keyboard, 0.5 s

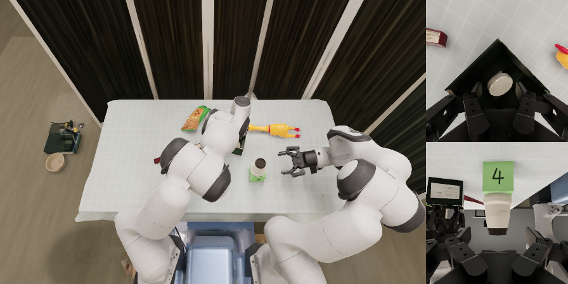R 335 1056 468, -95 31 -3, 4 0 -100, 85. L 135 1136 640, 0 100 0, 85 0 53, 54. Camera 1209, 1 88 48, 100 -1 0

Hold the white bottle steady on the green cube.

R> x1 L> d1 r71 x10
